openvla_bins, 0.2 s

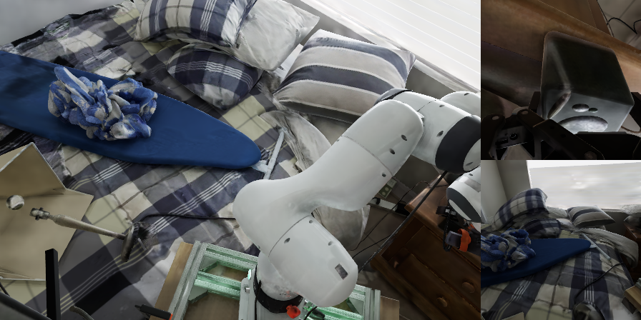R 710 194 1148, 18 16 97, -91 -34 23, 87. Camera 1067, -1 -59 -81

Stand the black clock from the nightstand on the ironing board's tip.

128 128 128 128 128 128 255
